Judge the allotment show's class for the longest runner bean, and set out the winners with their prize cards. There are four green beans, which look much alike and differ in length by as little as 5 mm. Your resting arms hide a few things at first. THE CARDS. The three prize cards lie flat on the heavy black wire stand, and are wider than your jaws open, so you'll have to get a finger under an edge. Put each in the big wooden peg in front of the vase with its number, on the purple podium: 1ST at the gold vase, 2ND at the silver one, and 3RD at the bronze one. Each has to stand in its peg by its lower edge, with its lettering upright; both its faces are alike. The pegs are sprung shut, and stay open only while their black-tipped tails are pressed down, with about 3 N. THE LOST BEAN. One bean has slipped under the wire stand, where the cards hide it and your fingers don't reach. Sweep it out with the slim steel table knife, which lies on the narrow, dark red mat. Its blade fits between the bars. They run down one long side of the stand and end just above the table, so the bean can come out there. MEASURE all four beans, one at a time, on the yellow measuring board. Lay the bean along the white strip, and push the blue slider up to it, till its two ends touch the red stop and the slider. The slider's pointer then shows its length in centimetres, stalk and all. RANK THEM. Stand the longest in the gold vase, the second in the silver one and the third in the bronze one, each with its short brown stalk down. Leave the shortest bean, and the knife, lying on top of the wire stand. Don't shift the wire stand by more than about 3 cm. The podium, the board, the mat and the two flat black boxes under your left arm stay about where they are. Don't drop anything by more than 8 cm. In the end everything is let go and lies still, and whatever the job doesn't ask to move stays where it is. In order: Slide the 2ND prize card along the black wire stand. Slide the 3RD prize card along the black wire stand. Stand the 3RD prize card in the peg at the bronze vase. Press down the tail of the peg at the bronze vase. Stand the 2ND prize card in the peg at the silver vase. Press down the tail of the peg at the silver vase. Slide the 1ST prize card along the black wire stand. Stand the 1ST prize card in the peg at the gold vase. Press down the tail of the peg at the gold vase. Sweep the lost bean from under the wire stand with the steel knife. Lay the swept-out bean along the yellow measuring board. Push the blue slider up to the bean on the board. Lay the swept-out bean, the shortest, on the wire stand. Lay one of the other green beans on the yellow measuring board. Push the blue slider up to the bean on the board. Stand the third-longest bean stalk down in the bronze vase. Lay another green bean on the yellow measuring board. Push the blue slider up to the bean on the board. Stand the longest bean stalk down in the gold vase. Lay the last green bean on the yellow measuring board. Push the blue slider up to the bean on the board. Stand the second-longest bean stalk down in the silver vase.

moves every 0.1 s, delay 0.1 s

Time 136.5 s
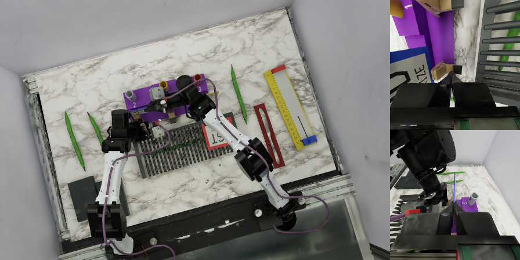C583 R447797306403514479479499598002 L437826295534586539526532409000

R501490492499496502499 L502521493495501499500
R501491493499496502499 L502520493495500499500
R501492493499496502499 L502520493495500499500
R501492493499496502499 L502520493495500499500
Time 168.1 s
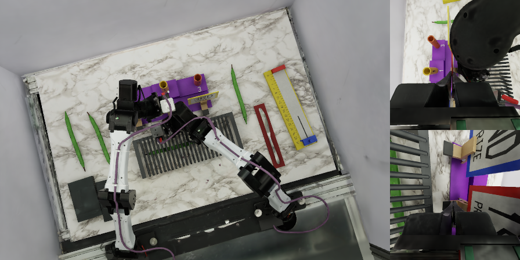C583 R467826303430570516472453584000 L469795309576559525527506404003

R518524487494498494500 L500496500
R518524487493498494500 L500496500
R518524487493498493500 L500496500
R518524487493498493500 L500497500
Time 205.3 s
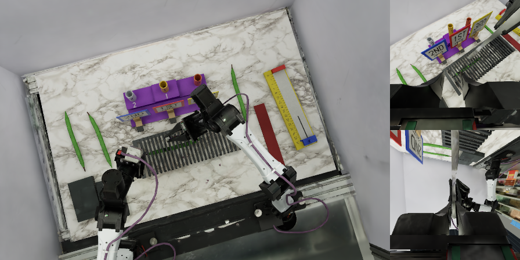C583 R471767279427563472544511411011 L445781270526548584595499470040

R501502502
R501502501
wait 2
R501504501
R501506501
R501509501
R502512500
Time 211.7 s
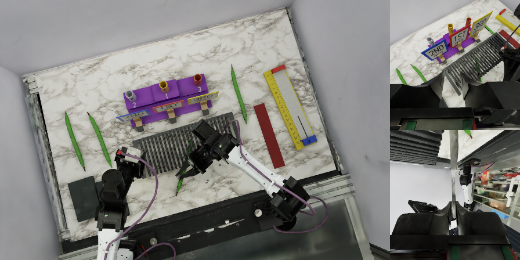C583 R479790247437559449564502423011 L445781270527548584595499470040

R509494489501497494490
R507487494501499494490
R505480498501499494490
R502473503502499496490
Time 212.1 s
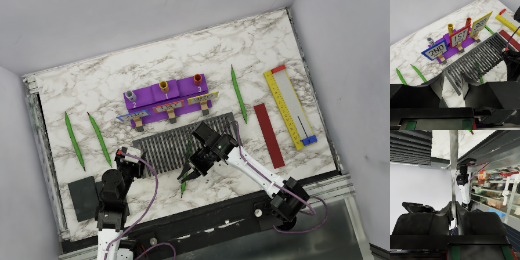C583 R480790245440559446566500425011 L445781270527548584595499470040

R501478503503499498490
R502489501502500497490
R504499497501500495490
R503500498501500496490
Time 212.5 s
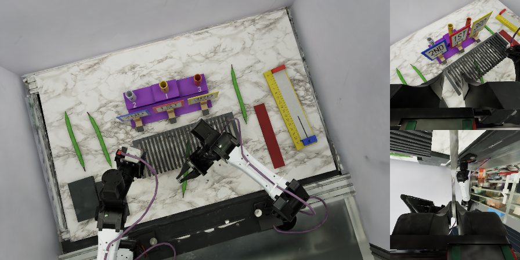C583 R480783245440559446567501426011 L445781270527548584595499470040

R502500499501500496490
R502500500502500496490
R501499500502500497490
hold
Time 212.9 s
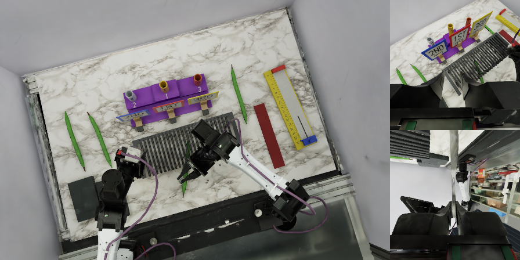C583 R480784245441561446567498425011 L445781270527548584595499470040

hold
hold
hold
hold
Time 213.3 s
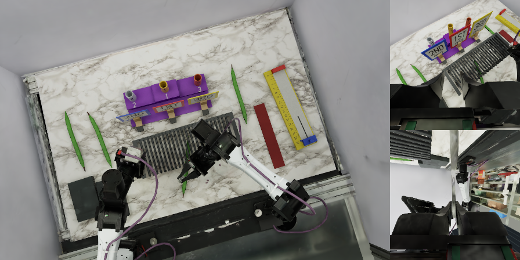C583 R481783246442562448566499425011 L445781270527548584595499470040

hold
R506484494505499505490 L483506500497492500500
R513469489510499509490 L467513501493484500500
R521451484519497515490 L446522501489474500500
R529437479527495520490 L429530500485466500500
R530448482532491519490 L422539499483462500500
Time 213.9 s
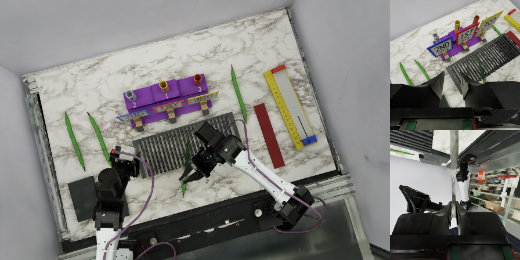C583 R483775244438563453567511426011 L437784270516551584598498482040

R526467489534488516490 L422543497483461500500
R519489499535486511490 L430548497485464500500
R514499506537486510490 L437553496487467499500
R513502510539485510490 L448558496490473499500
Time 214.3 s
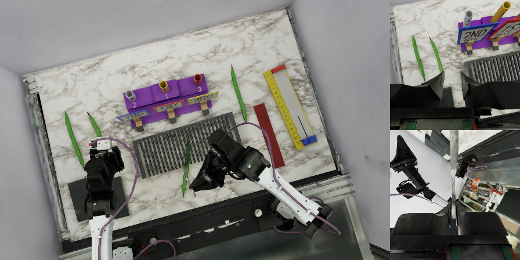C583 R490764240432565465570541441011 L416797270489565575599498516040

R514500511542484511490 L456563495492477499500
R514500513543483511490 L469560497496484500500
R512501516544482511490 L477553501499488500500
R511504520544481510490 L484542505502492501500
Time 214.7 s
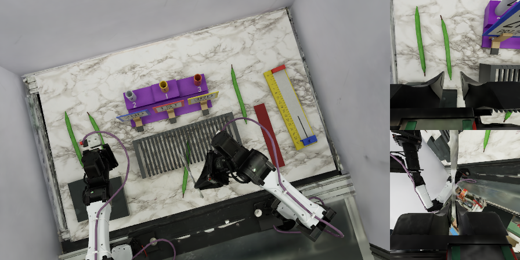C583 R495766241433571477574560470011 L406816268478573564594499534040

R510508523544480509490 L487535507504494502500
R510512527543480507490 L489525506504495502500
R511515529543479505490 L490519504504495502500
R511518532543478502490 L491514503503495502500
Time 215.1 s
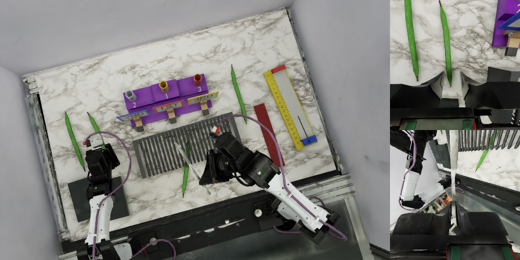C583 R498768245433573488573568507011 L405828269476573564593499536040

R511519534543477501490 L491515501502496502500
R510522537542476500490 L492518498501496501500
R510524540541474499490 L493520496500496501500
R508525542539472500490 L493515496499496501500
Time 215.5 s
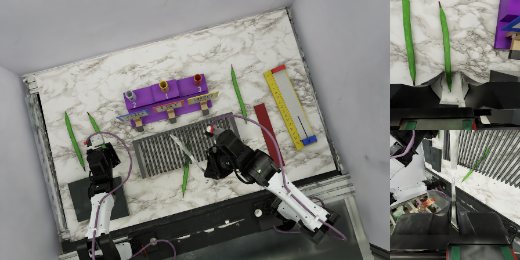C583 R501774250435576497569561540011 L404830271476571566593499536040

R505526544537470500490 L493510496500496501500
R502531546534467500490 L493507496500496501500
R500533547531465500490 L493506495500496501500
R499534546529463501490 L493507494499496501500
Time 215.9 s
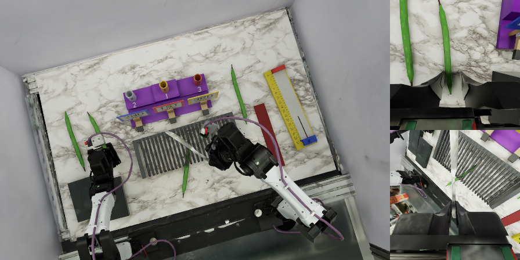C583 R505782261437578502552540576011 L404832271475571566593499536040

R497531544526461503490 L493507494498496500500
R495528542524459505490 L494507494498496500500
R493525541523457506490 L495505496499497500500
R491522542522457507490 L498503497
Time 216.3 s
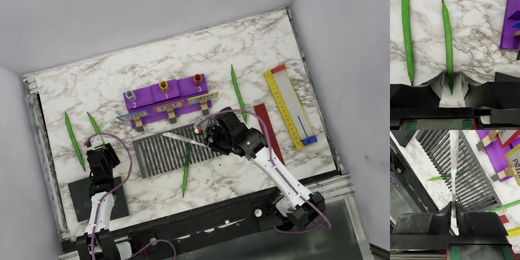C583 R508795273441581496524523594011 L403834270474571565592499539040

R492520539521457507490
R493522530517465506490
R494524522513472506490
R495524513508482505490
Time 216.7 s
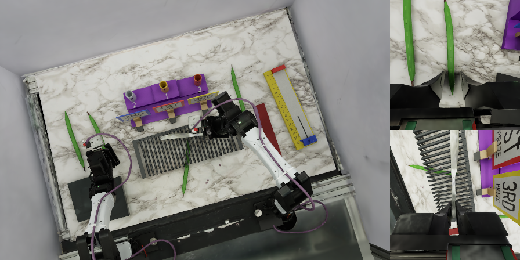C583 R507803285443581488492509599011 L403834270473571565592499540040

R493523510505489506490
R493519507503494506490
R494518505502496506490
R495518503501498505490
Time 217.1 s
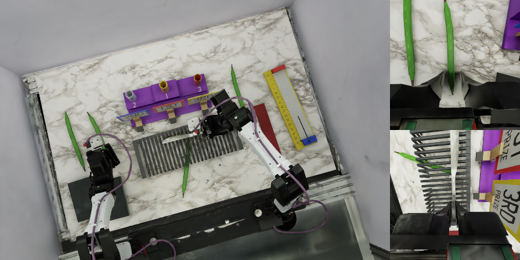C583 R507811288444582485477503597011 L403834270473571565592499540040

R496518502501499505490
R496514501500499505490
R496509501500499505490
R496504502500499505522
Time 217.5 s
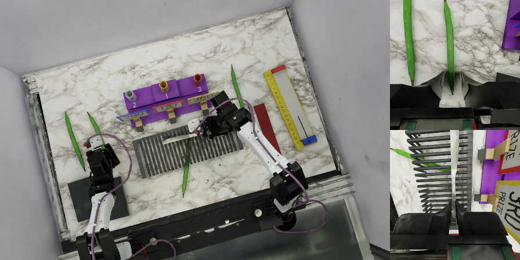C583 R507815288444582485476502597011 L403834270473571565592499540040

R496503501500499505522
R496504500499500505520
R497504500499500504500
R498504500499500503500
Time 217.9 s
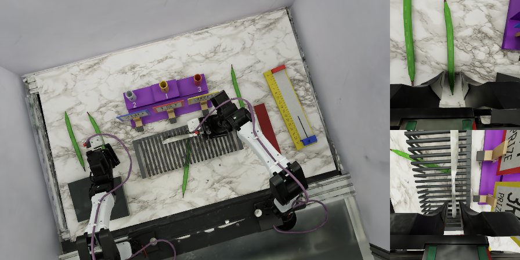C583 R506815289443580485476501597032 L403834270473571565592499540040

R499502499
hold
hold
hold
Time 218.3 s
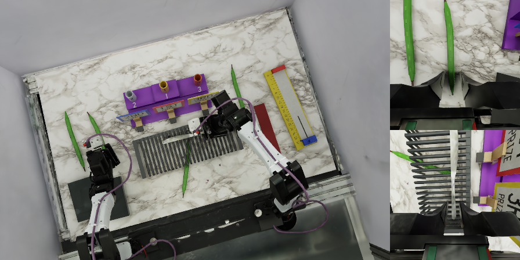C583 R506816289441579484476501597032 L403834270473571565592499540040

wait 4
R503484501
R506467502
R503455495500508498500
R499447489500517496500
R495457476499527492500
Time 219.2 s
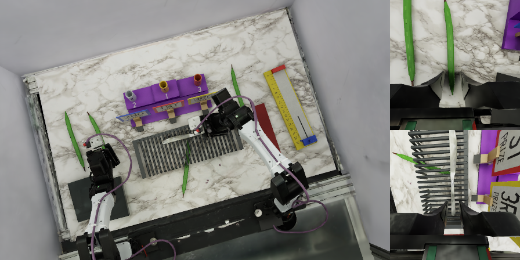C583 R506810289440579485478502598032 L403834270473571565592499540040

R491463469499534489500
R487473466498539488500
R488484469498543487500
R490490475498546487500
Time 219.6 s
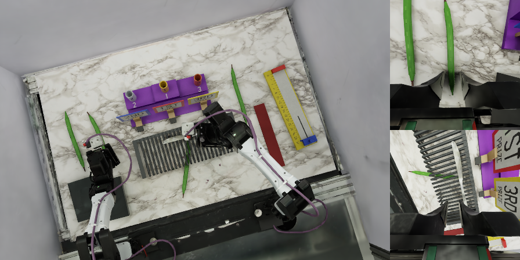C583 R502801280444583495498505600032 L403834270473571565592499540040

R490491478500548488500
R491491479501549490500
R491489479503550492500
R491489479504550494509
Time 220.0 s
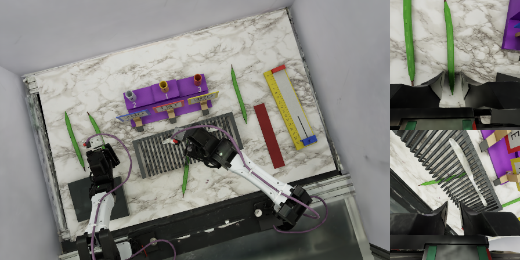C583 R496802267460591509537507592032 L403834270473571565592499540040

R491491478504551495509
R491493479505551497506
R489495480505551498500
R489501481506551498500
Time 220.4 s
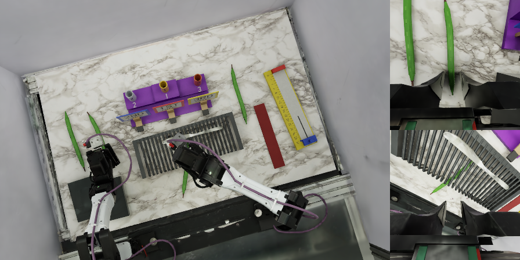C583 R492802256472593522570504571040 L403834270473571565592499540040

R489505481506551498500
R490507480507550499500
R490506481508550499500
R490510482509549500500
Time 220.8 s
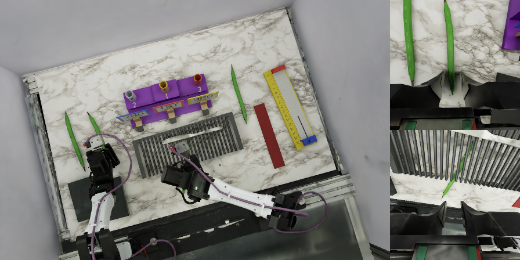C583 R487807246487595530593501538040 L403834270473571565592499540040

R489515483509548500500
R493524489509540500500
R495528496510532500500
R497531505510522501500
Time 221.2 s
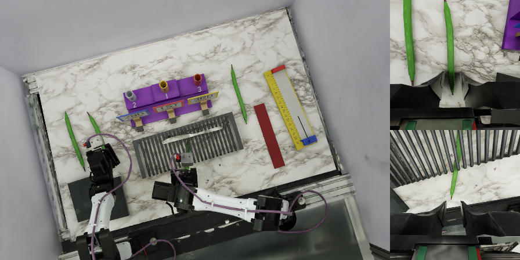C583 R482815238501595533600499501040 L403834270473571565592499540040

R498536510510514500500
R498536512510508500500
R494532512509505501500
R494522512509503502500
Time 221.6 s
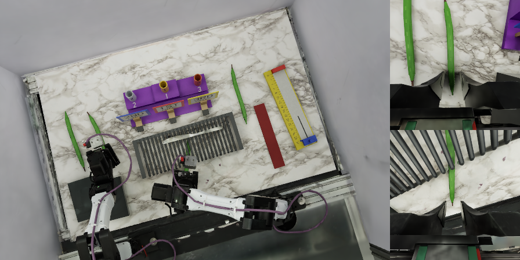C583 R483826237507594533599497488040 L403834270473571565592499540040

R494515512509503502500
R496511512509503502500
R498512511509503500500
R501513511509502499500
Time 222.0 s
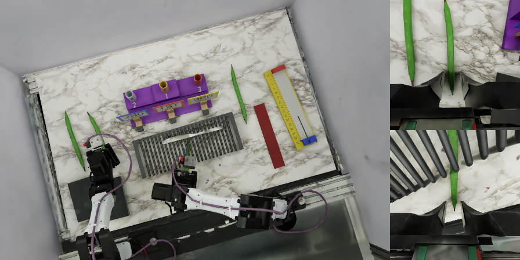C583 R481831237505594533599500488040 L403834270473571565592499540040

R501514511509502499500
R502509511509502499500
R501504511509502499500
R502503511509502499500
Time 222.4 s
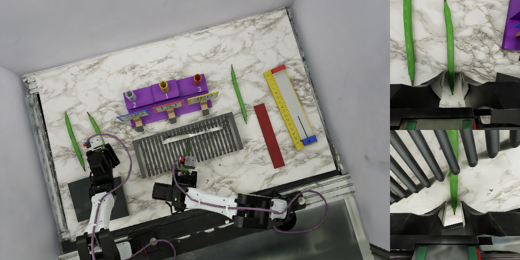C583 R481835237505594533599500487040 L403834270473571565592499540040

R502503511509502499500
R502503511509502499500
R502503511509502499500
R502503511509502499500
R502503511509502498500
R502503511509502498500
R502503511509502499500
R502502511509502499500
R502503511509502499500
R502503511509502499500
R501501505505501499500
R499499500502500499500
R499499500502500499460
R499499501502500500460
R499499501503500500475
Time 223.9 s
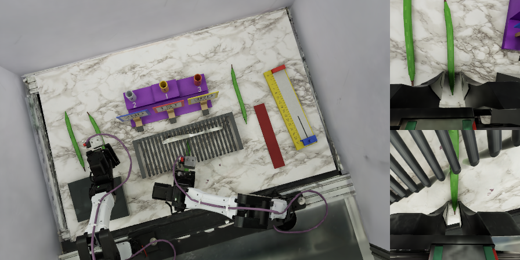C583 R481835237504594533599500487026 L403834270473571565592499540040

R499499502503500500486
R499499502503501500486
R499499502503501500486
R499499502503500500490
R499499502503500500490
R506499501503493499490
R512499500503485499490
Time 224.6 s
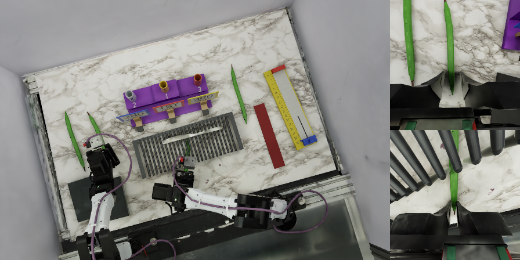C583 R480835237504594533599500488015 L403834270473571565592499540040

R519499500503478499490
R524499499503473498490
R529499499503470497490
R529499500502469496490
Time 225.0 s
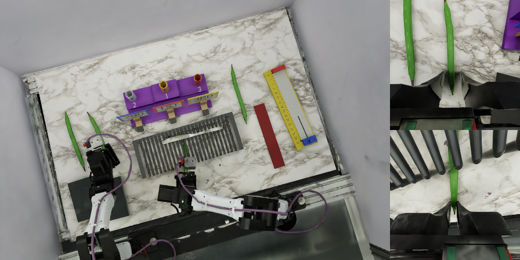C583 R483835236495594534600504504015 L403834270473571565592499540040

R529499501502468496490
R529499501501468496490
R529499502501468497490
R530499502500468497490
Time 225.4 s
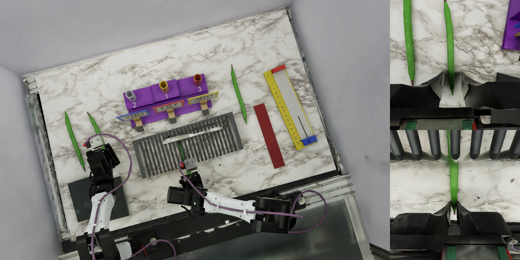C583 R491835234487593534595502531015 L403834270473571565592499540040

R530499505500468498490
R530499506500468498490
R532499507500468498490
R533499507501468498490
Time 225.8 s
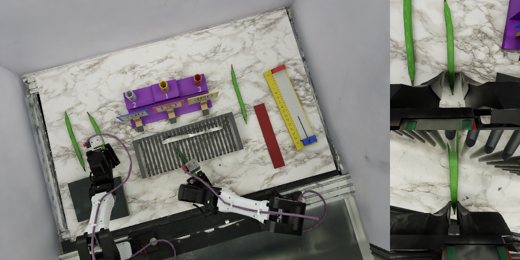C583 R499835235479593529583501556015 L403834270473571565592499540040

R534499509501468499490
R535499510501468499490
R536499511500469499490
R535499510500470500490
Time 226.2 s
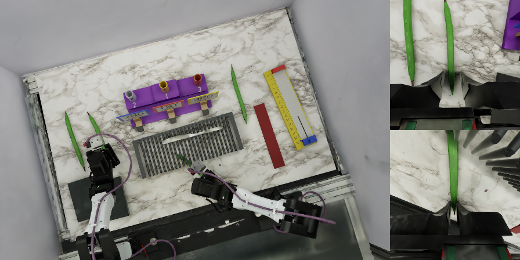C583 R510835237474594523566500576015 L403834270473571565592499540040

R534499510500470500490
R534499510501470501490
R534499511501470500490
R535499511501471500490
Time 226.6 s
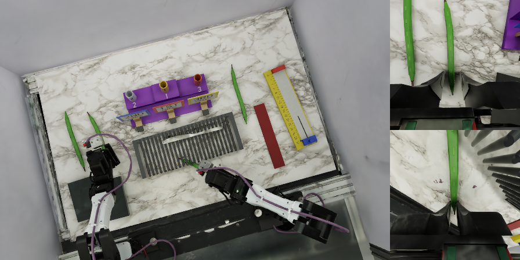C583 R521835241470594516547500588015 L403834270473571565592499540040

R534499511500471500490
R533498510499471501490
R533498510499471501490
R532498509499471501490
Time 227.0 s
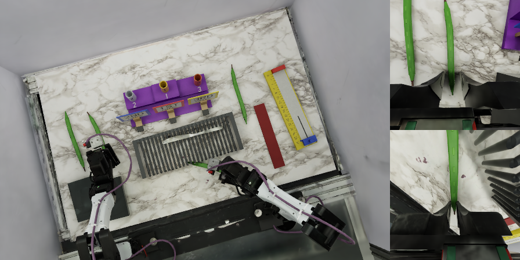C583 R532835247468594510528499596015 L403834270473571565592499540040

R521498503499476502490
R510498497499482502490
R502480493498487503490
R499461492498492503490
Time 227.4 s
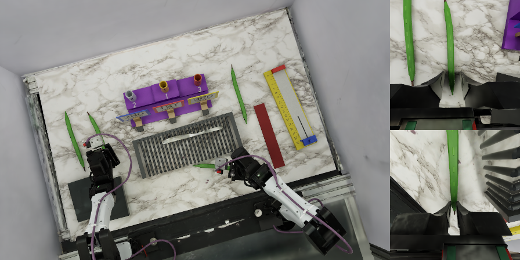C583 R539835250469595505512499599015 L403834270473571565592499540040

R498439494499494504490
R494424498500496505490
R506428506499505504490
R519440510496514502490
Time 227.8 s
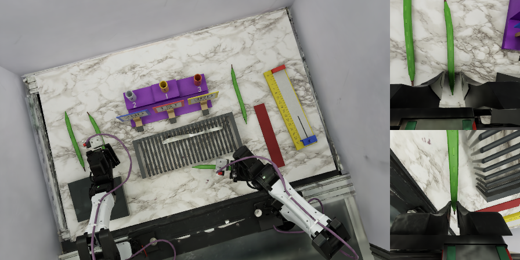C583 R538818252466594507509496599015 L403834270473571565592499540040

R533460519495524502490
R540472527495531502490
R543481535496535503490
R544485542498536504490
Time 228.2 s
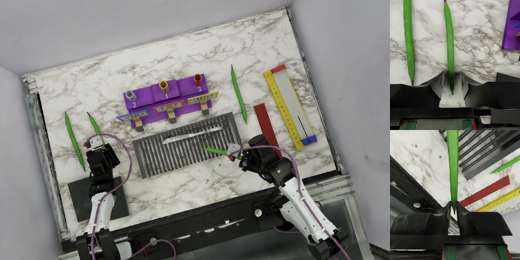C583 R548807260469594514534497594015 L403834270473571565592499540040

R544490547499534505490
R545494549501531505490
R544497551502527504490
R544499555504525504490
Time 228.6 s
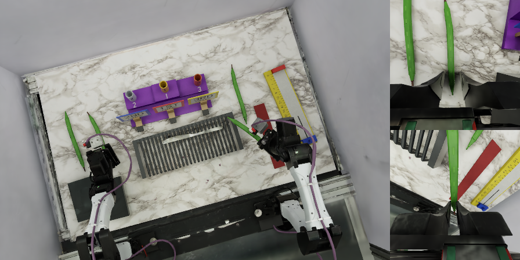C583 R562806271476595519564501577015 L403834270473571565592499540040

R545500558506523503490
R547500560507523503490
R549501560507523502490
R550501560507523501490
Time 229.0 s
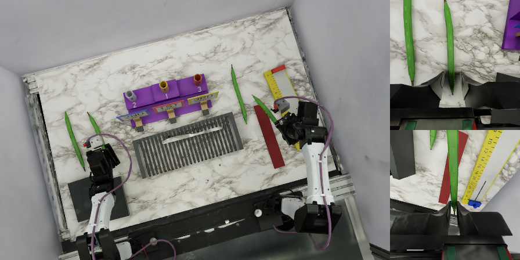C583 R577810284481596522582503557015 L403834270473571565592499540040

R546506551507518500490
R543510541507514500490
R533515528507508500490
R527518523507504500490
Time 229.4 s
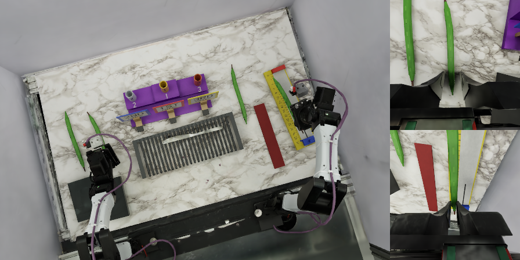C583 R591816298486596525592503539015 L403834270473571565592499540040

R517520519508501499490
R510524515507500500490
R505519509505499500490
R505510509505499500490
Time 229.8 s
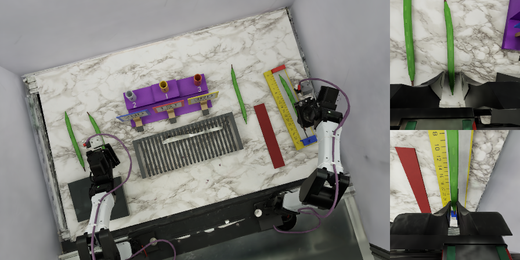C583 R596823301488595528594502535015 L403834270473571565592499540040

R505501510505499500490
R505497508505499500490
R504498506504499500490
R504498505504499501490
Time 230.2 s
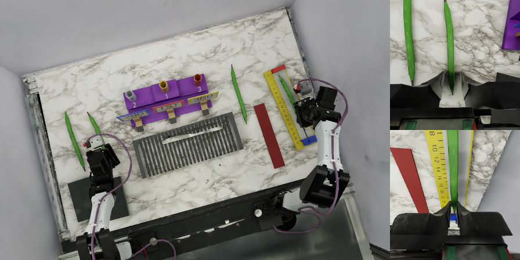C583 R596825302488595529594501535015 L403834270473571565592499540040

R503498504504499501490
R501498503503499501490
R499498501
R497498501
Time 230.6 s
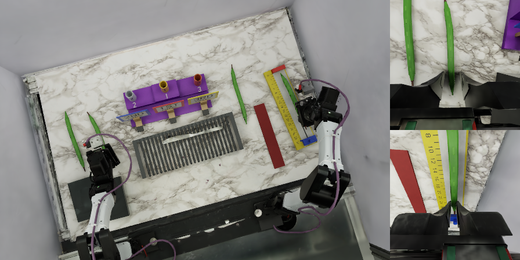C583 R598825303488594531594500535015 L403834270473571565592499540040

R497498501
R498498500
R499497500
R499497500
